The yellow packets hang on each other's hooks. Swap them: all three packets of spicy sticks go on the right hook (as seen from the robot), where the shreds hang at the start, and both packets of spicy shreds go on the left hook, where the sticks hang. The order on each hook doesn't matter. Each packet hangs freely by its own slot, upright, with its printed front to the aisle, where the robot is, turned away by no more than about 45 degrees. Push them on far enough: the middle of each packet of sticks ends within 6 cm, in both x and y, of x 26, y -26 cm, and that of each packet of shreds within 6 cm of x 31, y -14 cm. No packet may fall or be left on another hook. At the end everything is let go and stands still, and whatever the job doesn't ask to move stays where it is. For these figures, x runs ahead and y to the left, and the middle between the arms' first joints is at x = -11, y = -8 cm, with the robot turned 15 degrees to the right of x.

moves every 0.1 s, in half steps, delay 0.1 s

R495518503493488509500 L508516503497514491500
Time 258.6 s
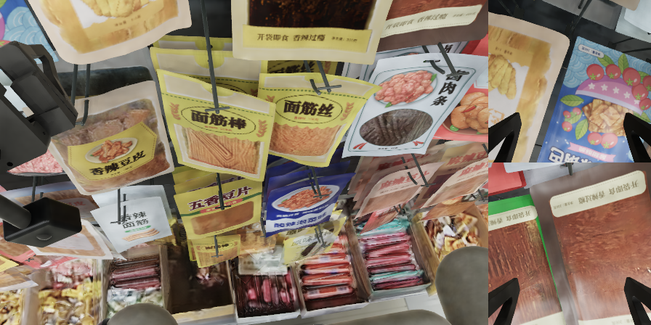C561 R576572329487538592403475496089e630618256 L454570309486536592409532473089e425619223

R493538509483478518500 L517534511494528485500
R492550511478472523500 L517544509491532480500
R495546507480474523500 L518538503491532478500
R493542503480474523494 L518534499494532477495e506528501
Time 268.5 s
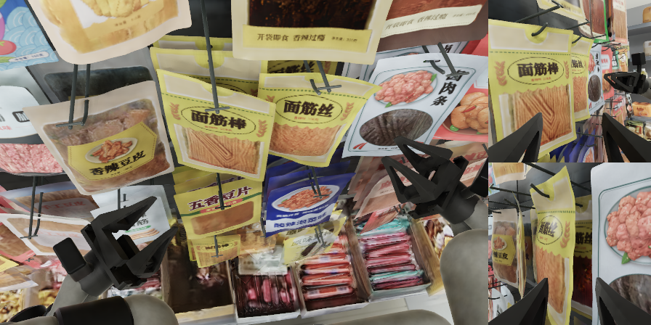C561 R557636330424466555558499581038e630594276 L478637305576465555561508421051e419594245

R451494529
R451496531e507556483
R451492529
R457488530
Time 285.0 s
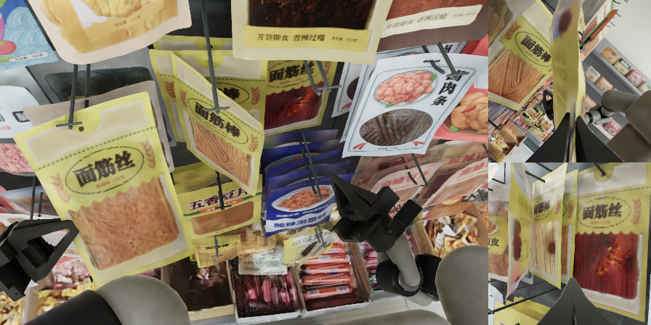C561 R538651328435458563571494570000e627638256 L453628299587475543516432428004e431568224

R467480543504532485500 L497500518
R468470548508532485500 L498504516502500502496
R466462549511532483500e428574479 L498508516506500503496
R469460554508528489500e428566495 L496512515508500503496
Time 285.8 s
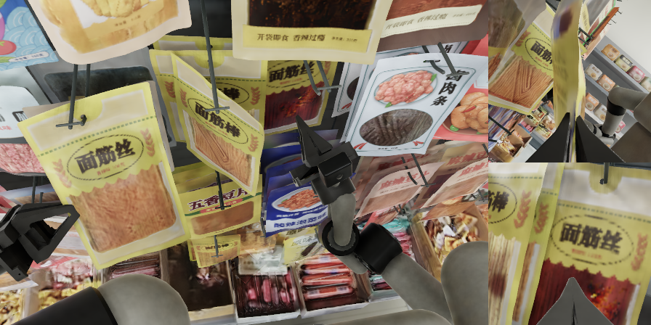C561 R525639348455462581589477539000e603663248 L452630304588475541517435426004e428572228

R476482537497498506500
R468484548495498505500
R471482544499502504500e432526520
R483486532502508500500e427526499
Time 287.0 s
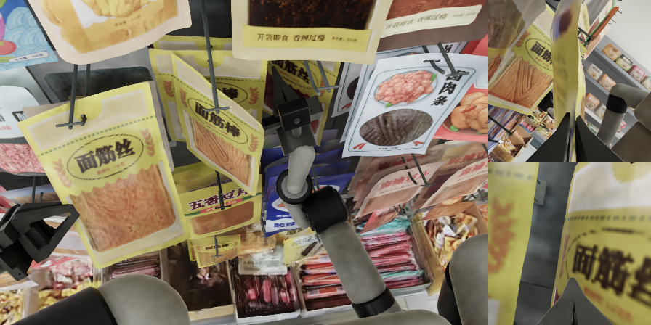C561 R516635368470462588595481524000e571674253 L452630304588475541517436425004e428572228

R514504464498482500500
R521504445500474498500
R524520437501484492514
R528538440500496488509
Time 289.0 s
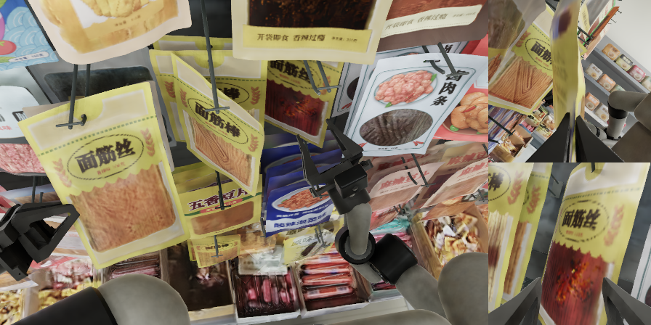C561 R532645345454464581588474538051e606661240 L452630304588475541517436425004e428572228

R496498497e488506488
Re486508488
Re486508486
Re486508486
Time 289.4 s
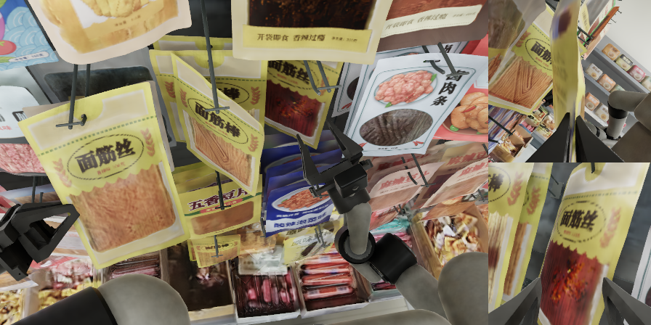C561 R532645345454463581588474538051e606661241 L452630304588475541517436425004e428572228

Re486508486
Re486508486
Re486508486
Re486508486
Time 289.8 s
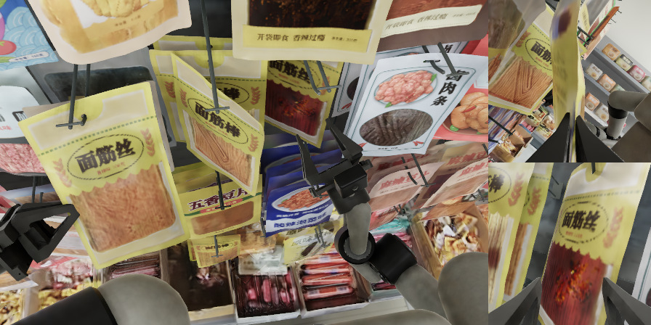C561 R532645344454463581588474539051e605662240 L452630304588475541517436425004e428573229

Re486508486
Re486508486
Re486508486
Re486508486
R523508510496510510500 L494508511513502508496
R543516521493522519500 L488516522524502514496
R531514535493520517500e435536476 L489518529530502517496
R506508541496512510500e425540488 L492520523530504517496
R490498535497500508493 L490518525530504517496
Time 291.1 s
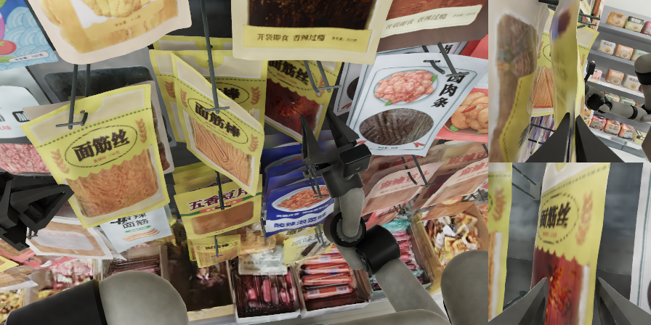C561 R533645352462461584592493538038e594669239 L446635315593481532527475407004e423585238

R493494495492474513493 L489510529530504517496
R493494495492472511489 L495510517519504509507
R491496494492472511492 L500512502506502503500
R491492493492472511488e545480521 L505512493498502500514
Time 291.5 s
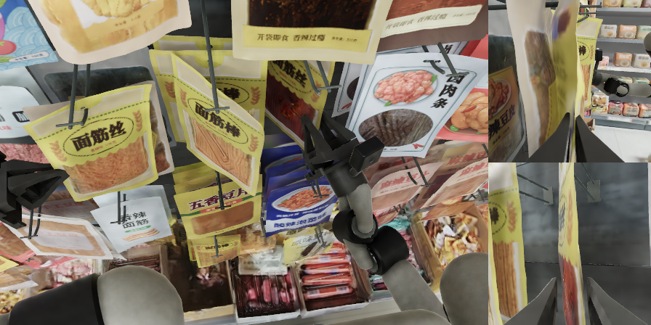C561 R531644351450462578582508557021e596667238 L443637321595485528528495404004e421591242

R491492493492472511492e550476528 L503504492498502502506
R493492495497478506491 L503500494498500502510
R494496497500488502495 L503500494498500500506
R498498500500496500490 L485500492498490500505
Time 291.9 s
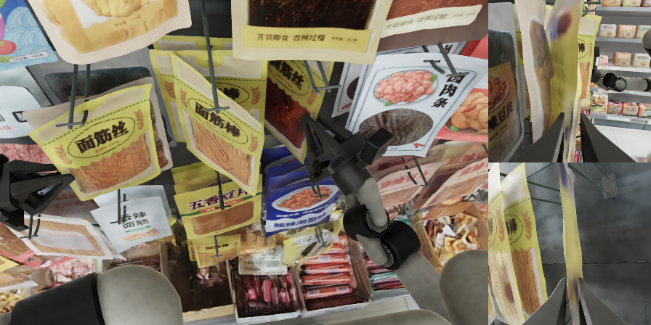C561 R530643350442462572573516567008e602664241 L443637321595485528527495404015e420592242

R500500502500498498492e518490515 L467502489500480500500
R502500502500498498495e522488518 L453500489500472500500
L453502489498470500500
L484504475500468498510
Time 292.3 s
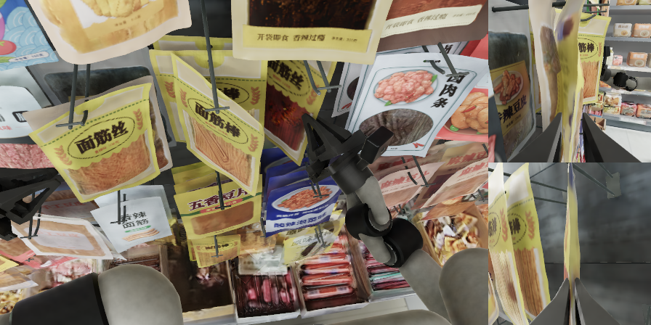C561 R530643350440462571571515568004e605663243 L437637319591486540540496408017e421589240

L510504465502468498510
Re520488517 L514506474500480498506
Re523484522 L509502483502486500514
L513500484504486501513
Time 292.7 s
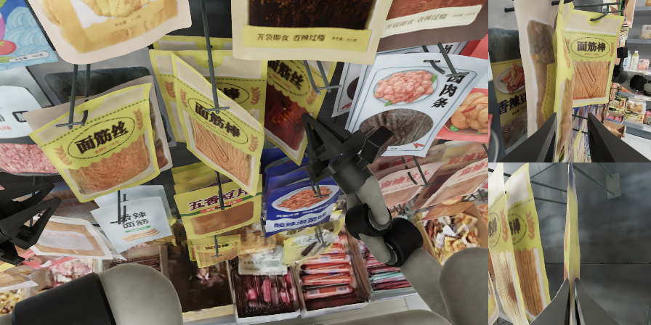C561 R530643350440462571571515568004e606662244 L438638314582484555555497417029e423584236

L515502480500488498508
L512504486500492500500
Re521484520 L510502487502492500500
Re525482524 L510504487500492500500
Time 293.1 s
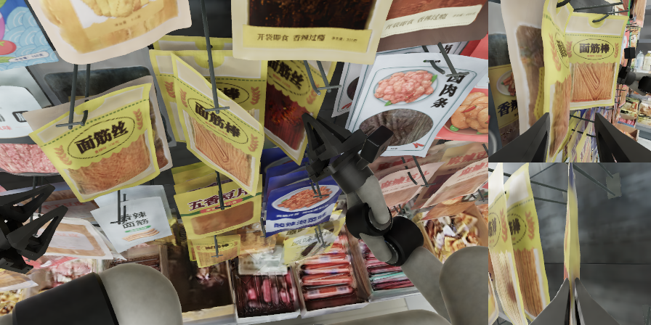C561 R530643350440462571571515569004e607661246 L440638311578483561561499421039e423583235

L510506487498494500500
L510502487500494500500
L508502489500494500500
Re512488514 L505504493
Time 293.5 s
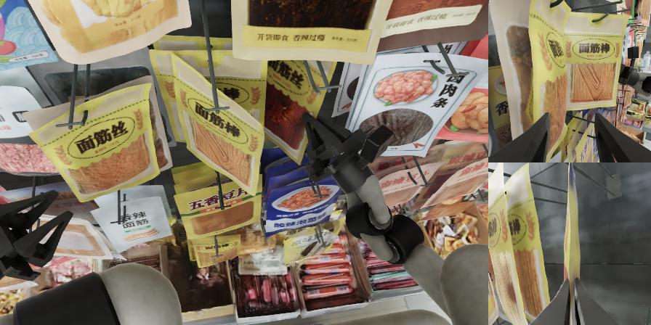C561 R530643350440462570571515569004e610659248 L442638309575483564565500424039e424582234

Re512490514
hold
hold
hold
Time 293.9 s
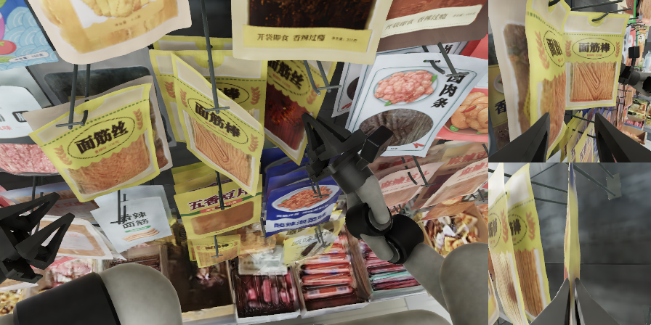C561 R530643350440462570571515569004e611659249 L442638309575483564565500424039e424582234

hold
hold
hold
hold
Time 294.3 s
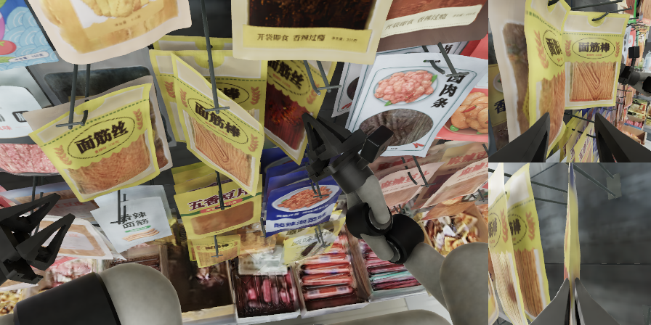C561 R530643350440462570571515569004e612657249 L442639308574483565565499424039e424582234

hold
R504498476
R509496455
R511498441
R513500443498500498496e589388575
R510500447496488497496e585370592 L529508496498510498500
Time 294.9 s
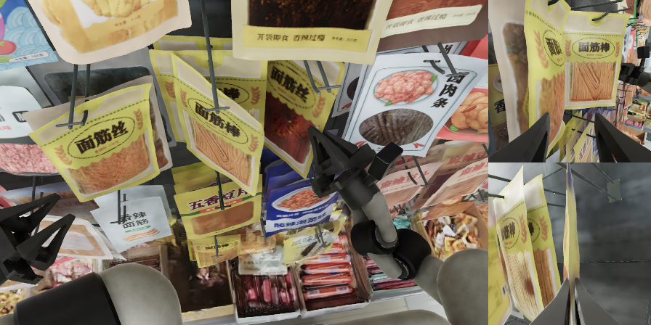C561 R532642341442461572572518568004e618651249 L442639308574483565565499424039e424582234

R511500453497474495496 L556518491497520495500
R509500467499478496496 L552516492497516493500
R507504471499476496496 L552518494497516493500
R509502469498468500496 L564520492495520493500
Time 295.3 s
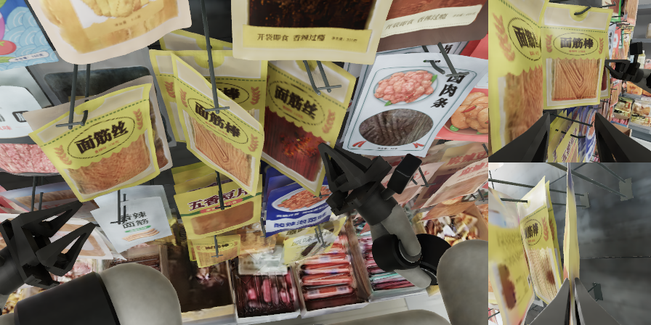C561 R535641334434463565563519575004e630629263 L451641306580483557558497418039e423584235

R508502475500474498496 L553516496497518493500
R509500481497478495496 L553516496497518491500
R510498477490474496496 L562522494495520493500
R507498483493478495496 L553516496497518493500
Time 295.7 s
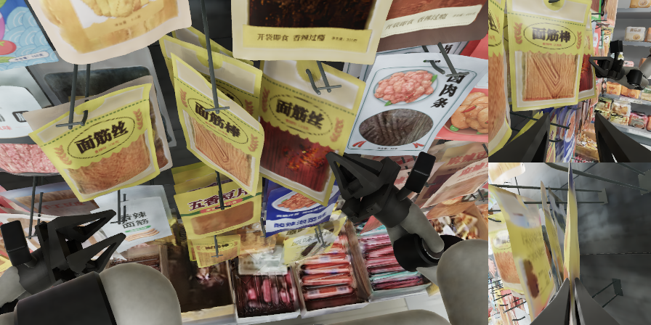C561 R537640330424464554549522584003e632616269 L462646304586482547546492412039e422588236

R505498481489482494496 L553514496499518494500
R506492477483480493496 L562518494497522493500
R507494483487484492496 L551516496497518493500
R506490485489484492496 L553514498499516494505
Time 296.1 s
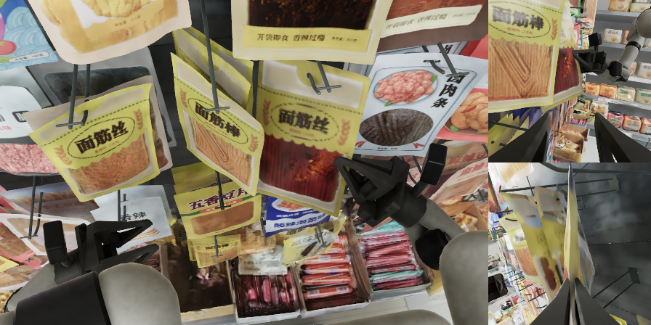C561 R539638326417470548540529587003e631600273 L474649301591480536533487407039e421593238

R509488481483480495496 L561518496499520496505
R506490485487482494496 L553514496497518493500
R506490485489484492496 L551514498497518493500
R507488481485482496496 L561518496499520496500
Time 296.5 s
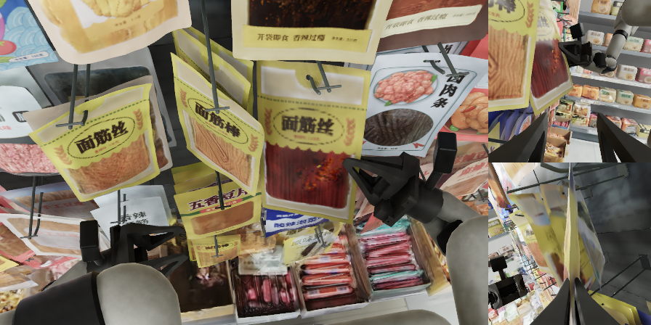C561 R542636324412478543533538587003e629586272 L484653299594477525521483404042e421599240

R506490485487484494496 L553514498499516496500
R503490482488486498496 L522506503499508496500
R501488478486486502496 L503502507
R502488474486486502496 L499500506
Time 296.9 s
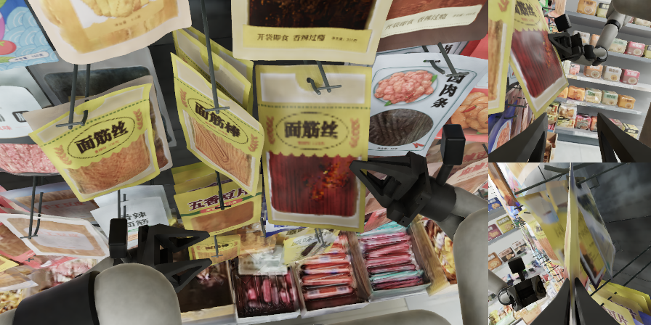C561 R543634321409483537526546585003e626577268 L493655298595475517512481403042e421604242

R502486476486486502496 L499500506
R502486476489490502496 L499500506
R502486476496494501496 L499500506
R500486476498494500496
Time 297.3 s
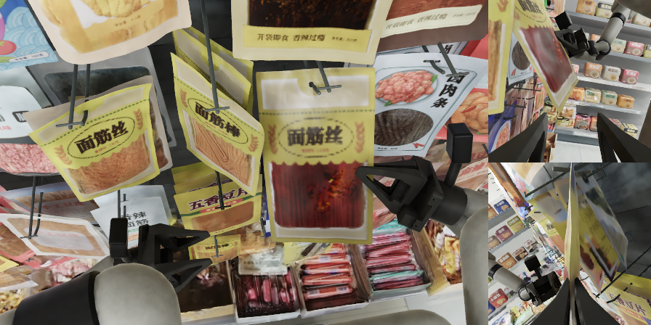C561 R544632318407485534521554581003e624570263 L493655298595475516512482402042e421604242

R500486474498494500496
R501490470
R501494468
R504498452
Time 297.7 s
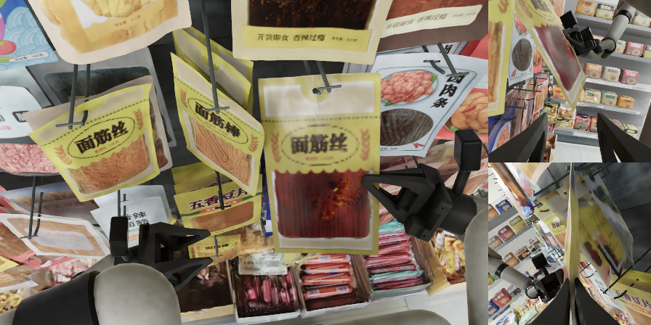C561 R545630313407486534521556580003e622566258 L493655299595474516512482402042e421604242

R506502436e488484460
R503522444508492503496e512526488
R494528463521486507496
R478544472526482514496
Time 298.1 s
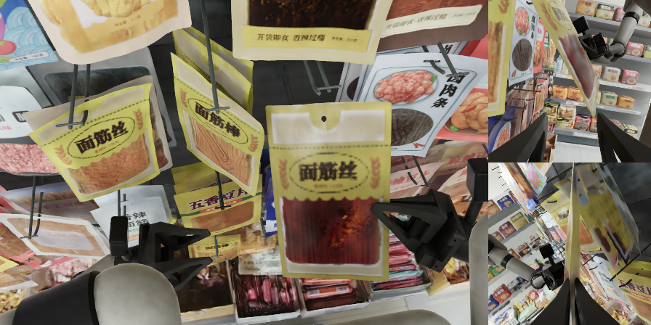C561 R547633303406483530518550585003e623571257 L493655299595474516512482402042e421604242

R473562478528482515496
R463566492526482514496
R456554497522482514496
R458540499519486511496
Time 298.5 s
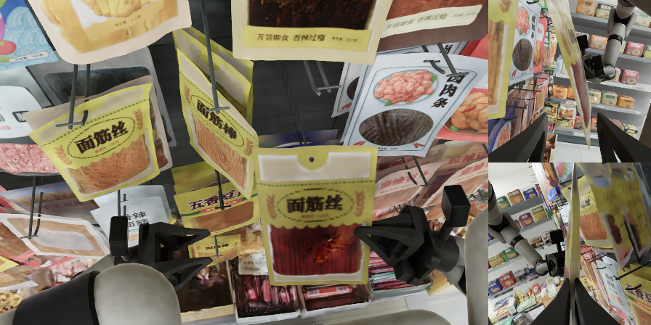C561 R543645301405473516506536593003e629590267 L493655299595474516512482402042e421604242

R474522498511492508496
R480518499509492506496
R482522499511492506496
R480522501511492506496
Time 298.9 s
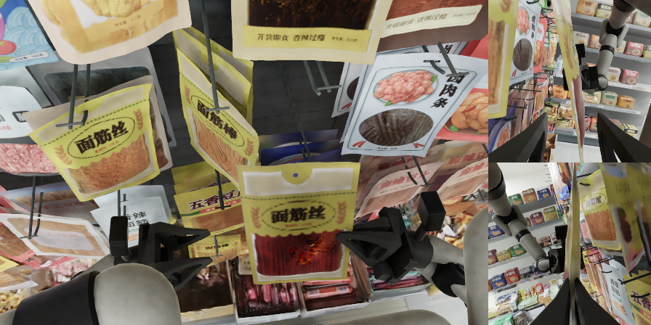C561 R538650301406468508499528596003e628603273 L493655299595474516512482402042e421604242

R480518497507494505496
R486512500508494503496
R488512500506496503496
R488510498506496503496
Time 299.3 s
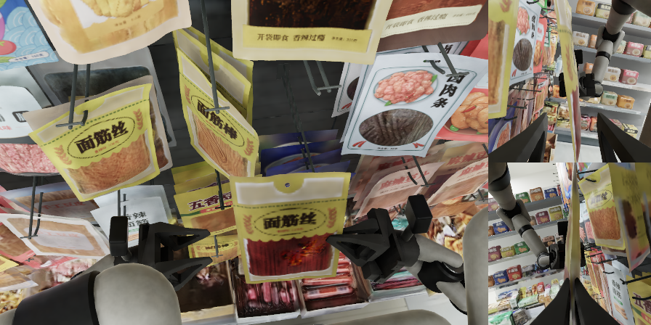C561 R536654301406466504495523597003e627610275 L493655299595474516512482402042e421604242

R488510496505494505496
R488512500508496503496
R490506500506496503496
R492500497
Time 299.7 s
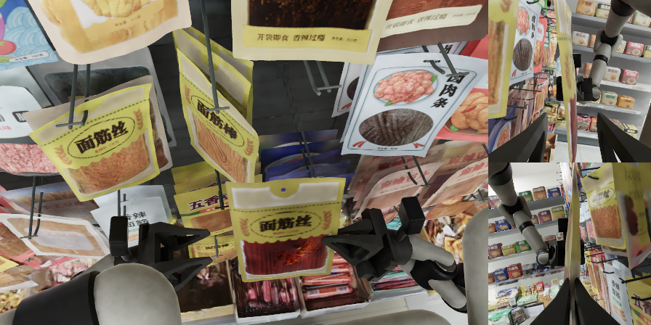C561 R534657301407464501494520598003e626613276 L493655299595474516512482402042e421604242

hold
hold
hold
hold
hold
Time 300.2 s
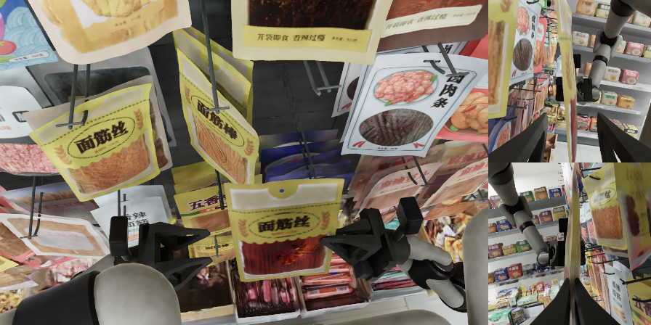C561 R534657302407464500493519598003e626614276 L493655299595474516512482402042e421604242

hold
hold
hold
L526498504499500496495
L545496509497500491495
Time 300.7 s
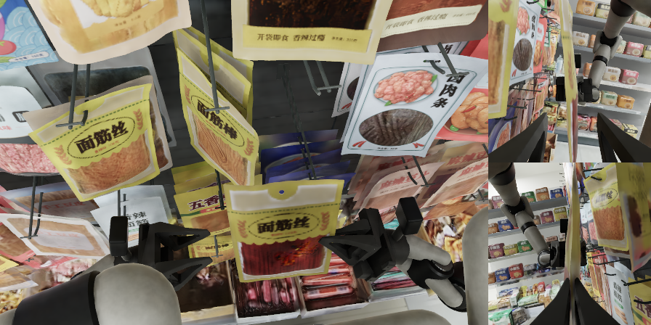C561 R533656301407463500492519598003e626614277 L493655299595474517512482402042e421605242

L552494506496502489500
L544490501497502491494
L537490498499502496494
L531490497
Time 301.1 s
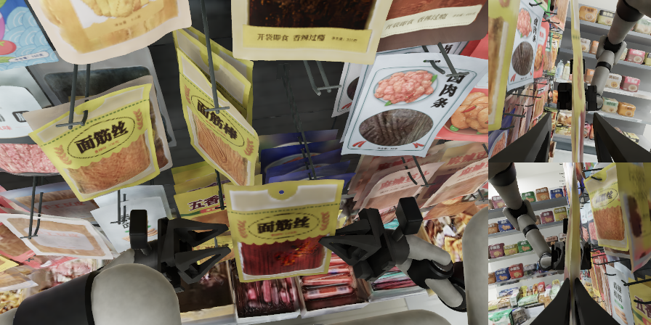C561 R533656301407463500492519598003e626614277 L500654302594470517512479403034e421609244

L527490498
L523490498
L517492495
L517494495500502498486
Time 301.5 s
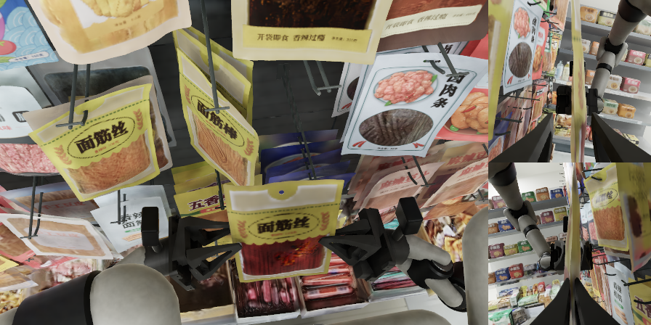C561 R533656301407463500492519598003e626614277 L504653302594470517511479403033e422610245

L519492497500502500486
L521490497500502500493
L517490497
L513494494498502498481
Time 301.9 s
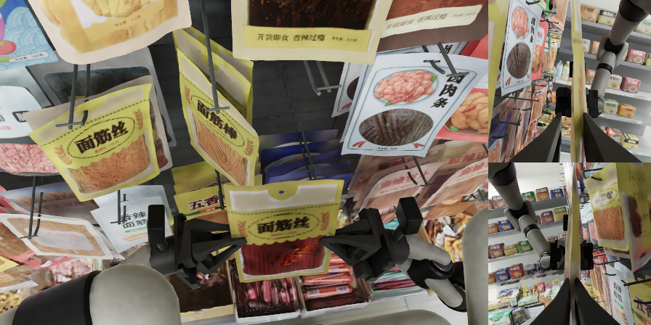C561 R533656301407463500492519598003e626614277 L506653303594471517511479403018e422610245

L509496493498502498481
L507496495500500498493
R501502496 L505496497500500498496
R501500496 L507496497
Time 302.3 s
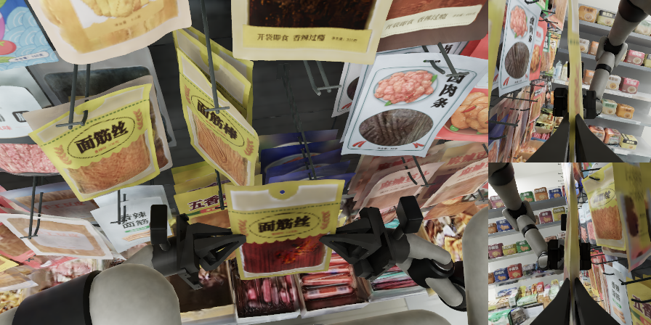C561 R534657302407464501493519598003e626614277 L507653302594471517511478403004e422610246

R499500496 L505496497
L505496497
L504496499
L504496499
L504496499
L502496498
L502496498
L502496498
L502496498
L502496498
L502496498
L502496498
L502496498
L502496498
L502496498
R498498498500500500515 L502496498
R498498498500500500515 L502496498
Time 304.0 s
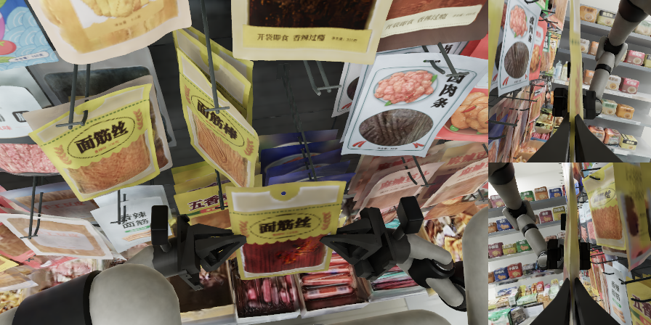C561 R534657302407464500493518598005e626614277 L507653302594470517511478403003e422610245

R500498500500500500512 L502496500
R501502504
R501502504
R501502504
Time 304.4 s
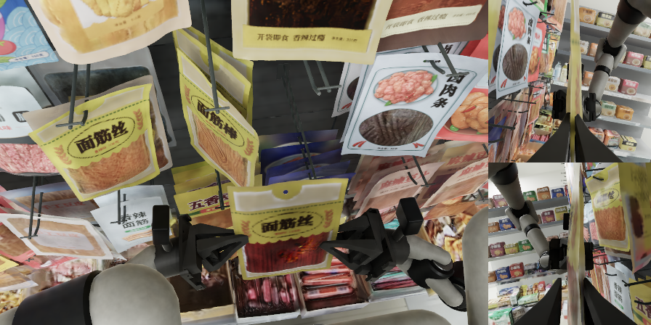C561 R533656301407464499492518598017e626614276 L508652302594470517510478403003e422611246

hold
R512506502498502500512
R522510501500502500512
R535514497500500500507 L479522493500494502497
R547518499 L460542484499486504497
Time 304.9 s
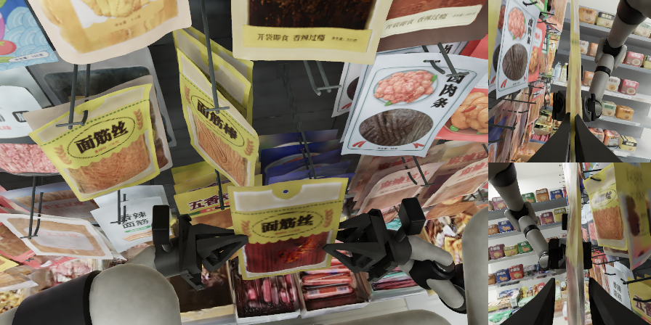C561 R535657301407463500492519598028e626615276 L507652302594469517511479403003e422611245

R548518502 L451558478495484505497
R529500507507504497500 L449558476493484505497
R510482512511510498500 L449554478495482503497
R504472515512512498500 L449554480495482503497
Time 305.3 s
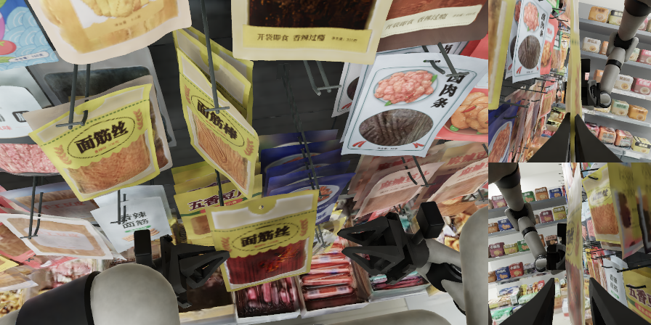C561 R542660302407464501494518598028e627613275 L499661298592471527521478405003e422613243

R497466518512514500507 L451554480495484505497
R495464517512516498507 L448552482497484506497
R493464517511516498505 L448550482497484504497
R495462519512516498505 L451554480497482504497
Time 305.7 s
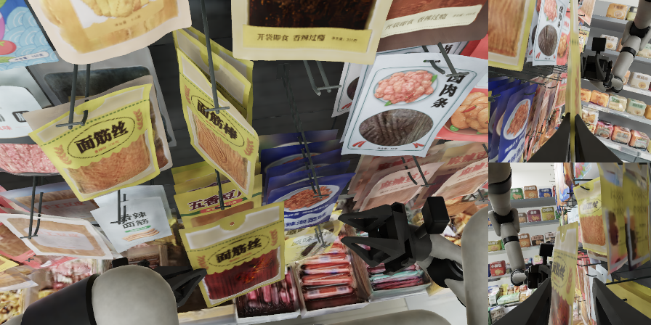C561 R541653305407465508504510599035e627610275 L489671294588473539533477409003e422618240

R495462517512516498505 L452556482500482502497
R495462517512514500500 L454554485500482502497
R485468518508516499500 L458552485500482500497e509544469
R475472518506518499500 L456554483502480500497e512548463
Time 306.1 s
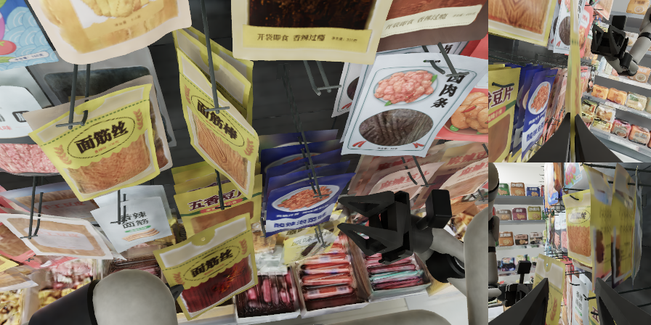C561 R539646308408465515515503599039e628606275 L479682291583475550545477414003e424624237

R469474517506516499500 L455558477498480502497
R463478518504518501500 L458560471498482502497
R454476521502520500500e502522502 L456554481502480500497
R451476518502518502500e500526502 L456552485502480500497
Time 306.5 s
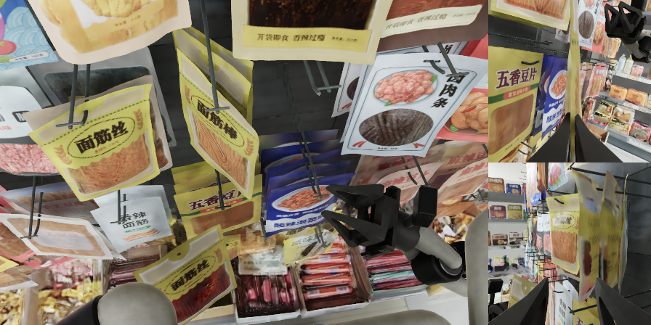C561 R533642312410465526528500596039e627606276 L469693288575475561557479421003e427633231

R451484517500520502500 L478534486500490500497e516530462
R451490518498520500500 L497514491e507512471
R453476515501516504500 L505502493
R476484510502510502500 L505498497
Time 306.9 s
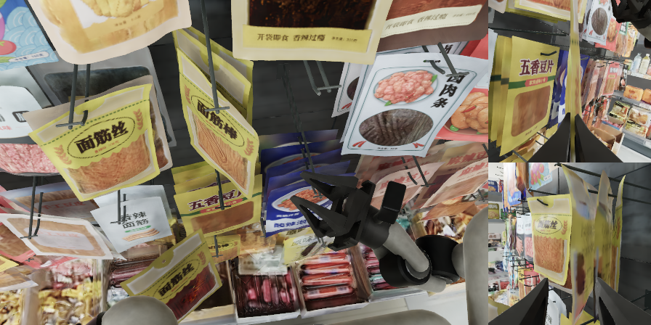C561 R522638315414465538541500591039e627612277 L465699286570475566563480425003e430639225

R480490509502508500500
R478490509502510500500 L497498504
R478486509502508502500e502540486 Le501500484
R483494505498508502500 Le501502482
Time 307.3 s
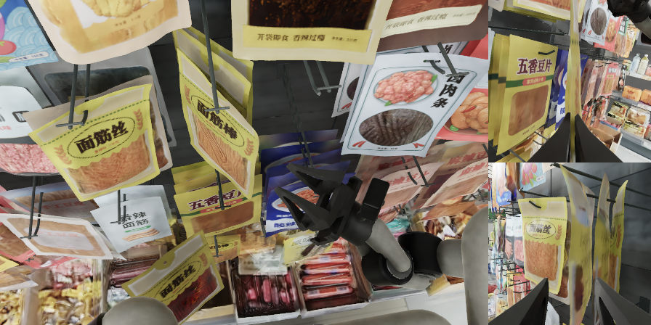C561 R518636317417465543546499589039e626617277 L465698286571475566563480425003e430639224

R485500504498506500500 L501502492
R487494504500506502500 L504504490
R489494506500506502500
R489494504500506502500
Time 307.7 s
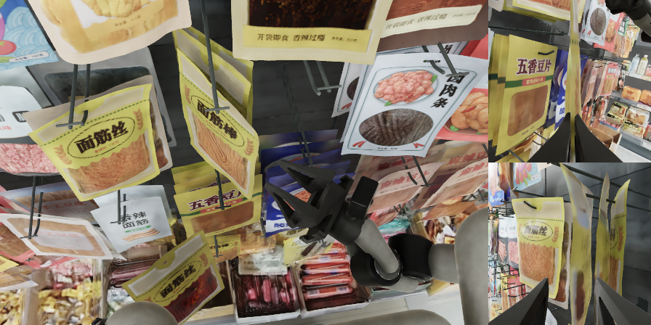C561 R514635318419465546550499587039e626623275 L465699285571475566563479425003e430639223

R491496505500506500500 L497500504
R496496501 Le502502484
Le502502486
R502498502
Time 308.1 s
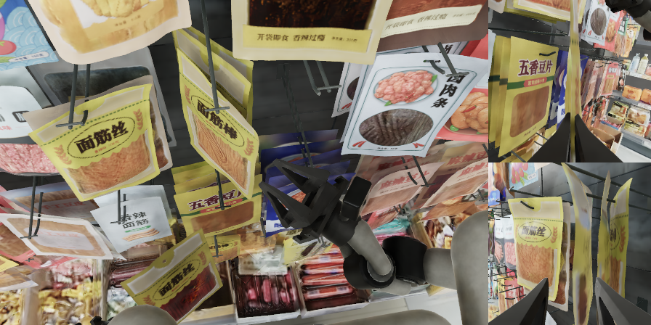C561 R513635318420466549552500586039e625628272 L465698286571475566563480425003e430640222

R501496504
R501496504 L496500501
L497498504
L497500504
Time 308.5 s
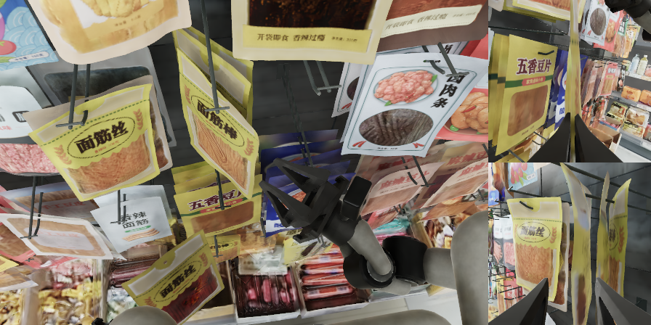C561 R513635319420465549552500585039e625628272 L465699286571475566563479425003e430640221

hold
hold
hold
hold
